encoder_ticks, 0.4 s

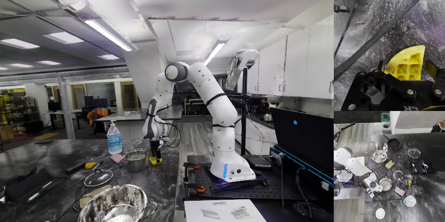R joints -12 31 -13 -136 25 164 -79, 424 -232 19, -1 0 -100, -51 86 1, 85. Camera 225 740 540, 10 -98 -15, -99 -9 -5
1910,2400,1903,506,2328,3915,1150,85

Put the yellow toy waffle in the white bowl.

1909,2402,1903,507,2328,3915,1150,45
